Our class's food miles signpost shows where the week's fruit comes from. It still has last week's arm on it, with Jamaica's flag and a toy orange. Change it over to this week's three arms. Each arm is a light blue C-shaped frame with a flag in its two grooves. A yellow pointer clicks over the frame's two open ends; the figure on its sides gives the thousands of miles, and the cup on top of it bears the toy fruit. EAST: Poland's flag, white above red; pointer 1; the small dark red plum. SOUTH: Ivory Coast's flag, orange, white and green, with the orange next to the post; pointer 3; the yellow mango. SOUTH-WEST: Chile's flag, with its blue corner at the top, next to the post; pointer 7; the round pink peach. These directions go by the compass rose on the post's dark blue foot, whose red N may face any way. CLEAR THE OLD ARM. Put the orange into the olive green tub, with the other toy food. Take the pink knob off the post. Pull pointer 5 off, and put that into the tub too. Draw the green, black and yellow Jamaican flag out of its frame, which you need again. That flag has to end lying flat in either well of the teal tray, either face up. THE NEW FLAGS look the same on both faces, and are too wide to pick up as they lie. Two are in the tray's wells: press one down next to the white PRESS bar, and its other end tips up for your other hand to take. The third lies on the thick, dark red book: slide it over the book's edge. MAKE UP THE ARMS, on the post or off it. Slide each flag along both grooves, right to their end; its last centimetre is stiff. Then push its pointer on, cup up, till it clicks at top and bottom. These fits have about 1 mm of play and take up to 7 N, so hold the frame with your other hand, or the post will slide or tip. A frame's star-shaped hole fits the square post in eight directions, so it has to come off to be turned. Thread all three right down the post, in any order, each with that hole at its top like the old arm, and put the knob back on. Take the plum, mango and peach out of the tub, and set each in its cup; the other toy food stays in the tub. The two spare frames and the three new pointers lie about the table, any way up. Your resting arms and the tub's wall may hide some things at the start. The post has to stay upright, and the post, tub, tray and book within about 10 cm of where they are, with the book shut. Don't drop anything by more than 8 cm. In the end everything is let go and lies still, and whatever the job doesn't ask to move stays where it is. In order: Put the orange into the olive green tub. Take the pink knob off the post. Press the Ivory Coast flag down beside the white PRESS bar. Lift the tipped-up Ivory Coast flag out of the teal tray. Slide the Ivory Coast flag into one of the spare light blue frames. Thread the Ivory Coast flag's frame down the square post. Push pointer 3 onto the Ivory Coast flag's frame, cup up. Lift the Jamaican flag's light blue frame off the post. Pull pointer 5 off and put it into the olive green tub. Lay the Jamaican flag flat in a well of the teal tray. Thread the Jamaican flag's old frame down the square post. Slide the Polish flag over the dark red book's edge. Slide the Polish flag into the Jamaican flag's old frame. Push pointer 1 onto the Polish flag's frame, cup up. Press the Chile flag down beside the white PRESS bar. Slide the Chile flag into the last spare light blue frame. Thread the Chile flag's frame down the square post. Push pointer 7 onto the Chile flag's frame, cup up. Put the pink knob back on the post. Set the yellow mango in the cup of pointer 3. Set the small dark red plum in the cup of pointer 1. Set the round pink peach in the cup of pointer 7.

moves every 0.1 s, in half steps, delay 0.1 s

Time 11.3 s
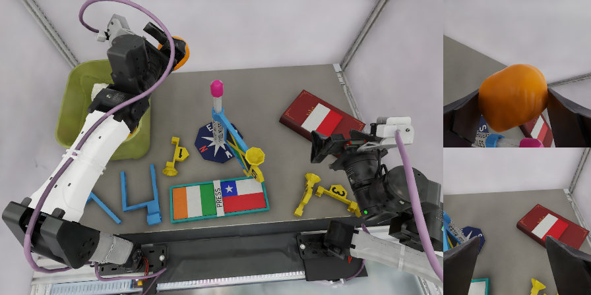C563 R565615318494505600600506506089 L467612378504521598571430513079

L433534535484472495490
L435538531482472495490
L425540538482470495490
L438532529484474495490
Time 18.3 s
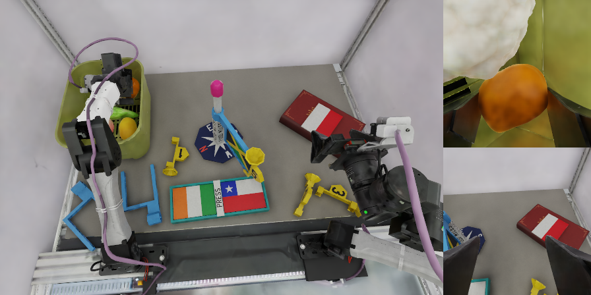C563 R565615318494505600600506506089 L406684412460573555504441581079

L506494506504506498490
L506496504
L504498502
hold
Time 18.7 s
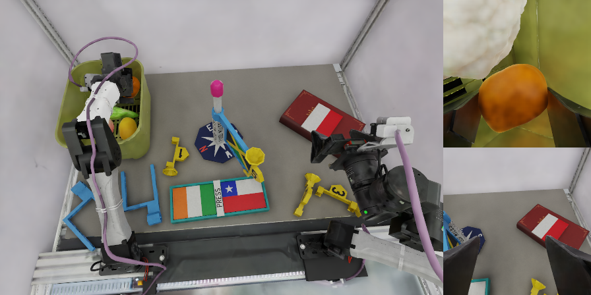C563 R565615318494505600600506506089 L407684413462572558506440580079

hold
hold
hold
hold
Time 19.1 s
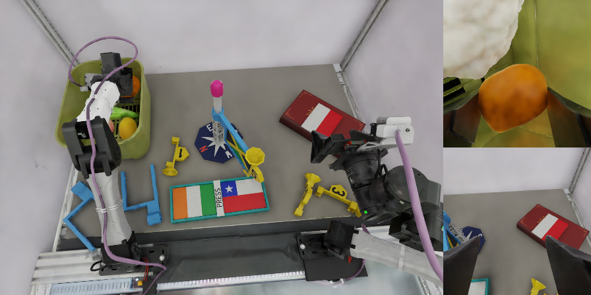C563 R565615318494505600600506506089 L407684414462572558506440579079

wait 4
R500500500500500500469 L500502496498500500514
R500500500500500500469 L500500496498500500510
R500500500500500500478 L500500498500500500510
hold
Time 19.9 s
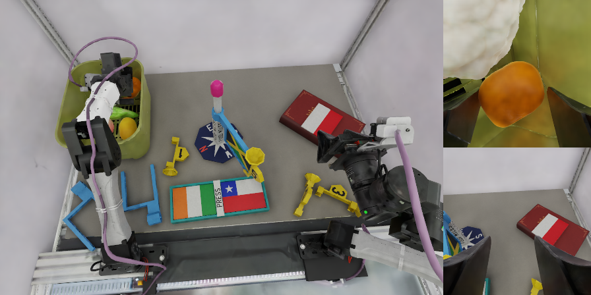C563 R565615318494505600600506506059 L407684413463573558506440580088

hold
L500494500
L500492502
L502486496
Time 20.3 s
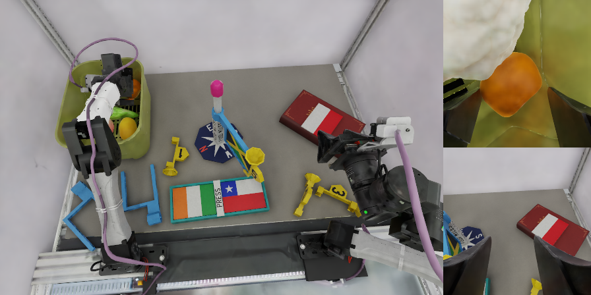C563 R565615318494505600600506506059 L407685413463573557506440580088

L507480492
L513474481498500500500
L520460473
R496500500500498500500 L520438471500500500500
